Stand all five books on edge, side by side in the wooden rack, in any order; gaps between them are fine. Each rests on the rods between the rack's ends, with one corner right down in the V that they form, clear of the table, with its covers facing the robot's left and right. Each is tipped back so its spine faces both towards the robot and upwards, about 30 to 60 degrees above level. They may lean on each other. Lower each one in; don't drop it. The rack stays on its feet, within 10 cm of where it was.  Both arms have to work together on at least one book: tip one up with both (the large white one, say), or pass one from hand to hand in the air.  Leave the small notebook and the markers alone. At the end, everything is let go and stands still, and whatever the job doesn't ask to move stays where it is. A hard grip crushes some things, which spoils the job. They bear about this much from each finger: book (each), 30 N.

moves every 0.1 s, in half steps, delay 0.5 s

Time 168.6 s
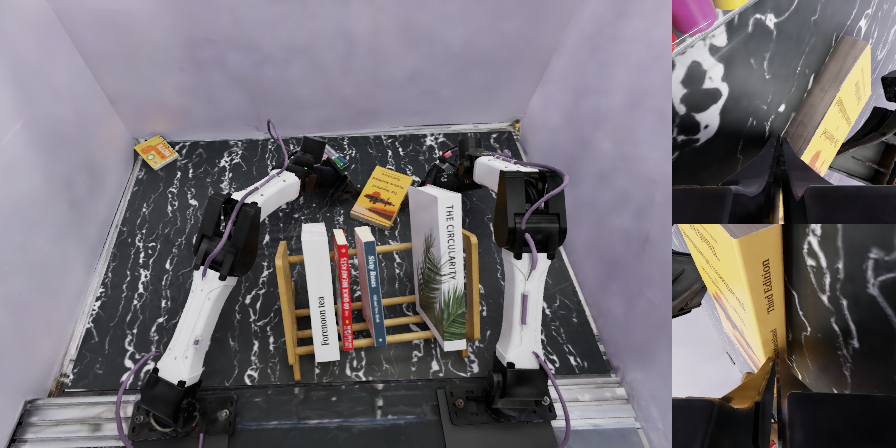C556 R542699401424561523554578469000 L514704414564564544555423532000

R495394526530496517500 L519516466490510500500
R497414520525496514500 L518516467490510500500
R504450512513500508500 L505516474491508502500
R511492504 L486516491492502503500
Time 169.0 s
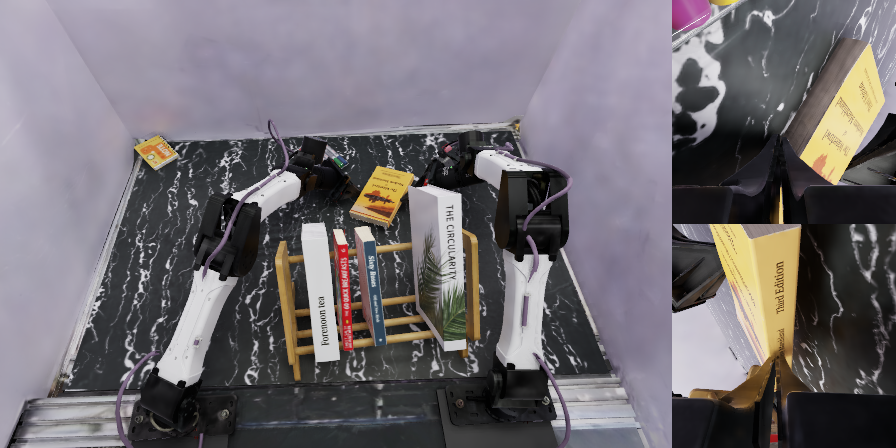C556 R541696401423560522554579471000 L515704414564564544555423532000

R513522500492504499500 L473516500494500505500
R512530496489504498500 L471516504494498505500
R509530496489504498500 L474514505
R509530496490504497500 L478514504
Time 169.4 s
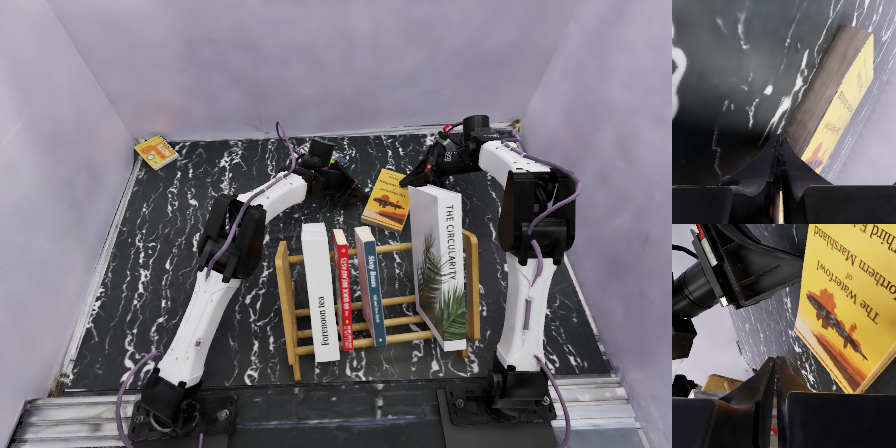C556 R538679405418550528548587487000 L521704409567563539556423531000

R508530497490504497500 L481512504
R506528495490502497500 L482512506498496504500
R504528495490502497500 L485512506498496504500
R504522495493502498500 L486512508498496504500
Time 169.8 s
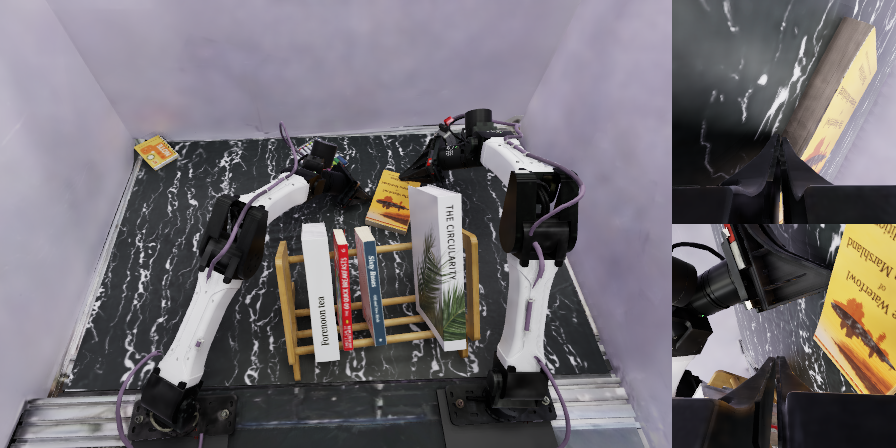C556 R538678405417549529547587488000 L521704408568563538556423530000

R502512496 L488510507498496504500
L488510507498496504500
R502496503 L488510507499496506500
R501492504 L489510506501496504500
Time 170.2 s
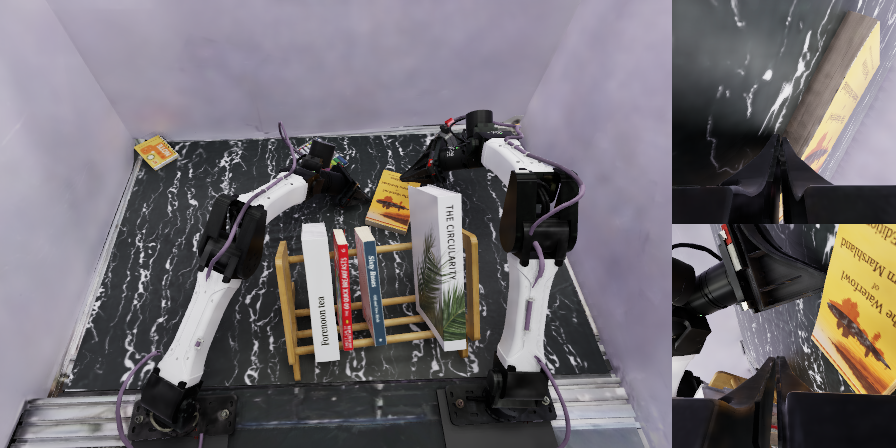C556 R539680405418549528547587485000 L520704408569563536556423530000

R501492504 L490510507
R501492504 L490510507
R500492503 L490510507
R500492503 L490510507
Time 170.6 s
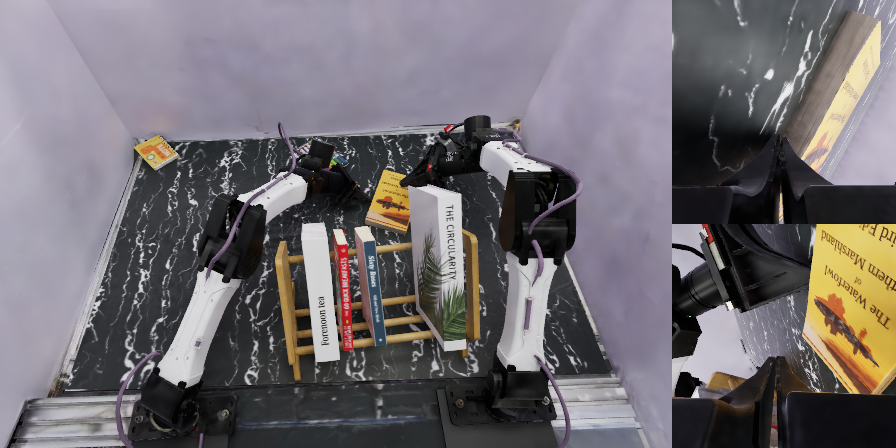C556 R539683404418551527548586482000 L520704408569564535556423531000

R500492503 L490510507
R500492503 L490510507
R500492503 L490510507
R520512493 L490510507
R538534481502502499500 L490510507
R545544476 L490510507
R552552469502502499500 L490510507
R551546472509500498500 L490510507
R540540473510498497500 L490510507
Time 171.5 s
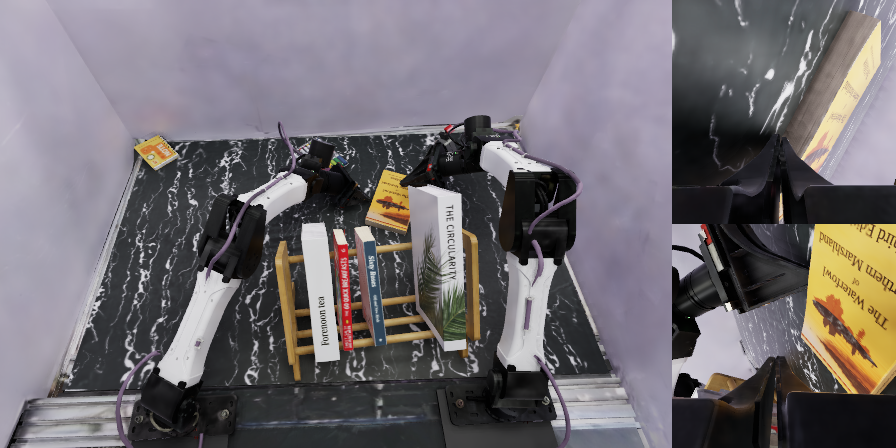C556 R539683404418551527548586482000 L520704408569564535556423531000

R532542476512496499500 L490510507
R525544484512496499500 L490510507
R513532488510494500500 L490510507
R498540494508494501500 L492514506
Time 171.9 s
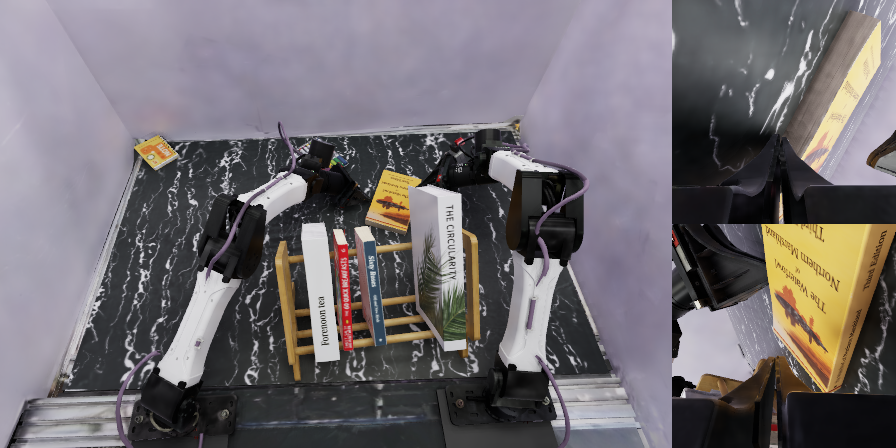C556 R548692400420553529548585476000 L520704408569564535556423531000

R488546497507494502500 L495518504
R484548495504494502500 L495518504
R475546494500494503500 L497522502500496503500
R468536497497496502500 L500524500
